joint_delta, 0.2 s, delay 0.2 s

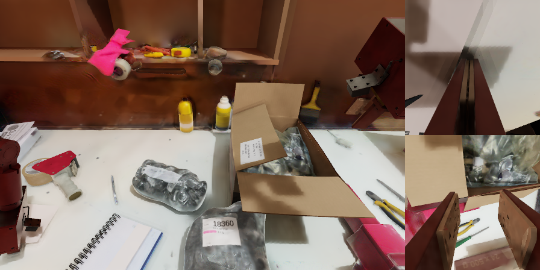R joints 83 96 -61 -69 -15 -74 126, 492 -294 374, 35 -2 -94, 93 -8 35, 27. L joints -64 80 105 -103 22 -47 -119, 436 484 17, -20 25 -95, -85 -52 4, 0. Base. Camera 170 -2 535, 84 0 -54, 0 -100 1

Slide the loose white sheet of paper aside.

R500500500500500500500499 L556513471630465421513500 B500500500
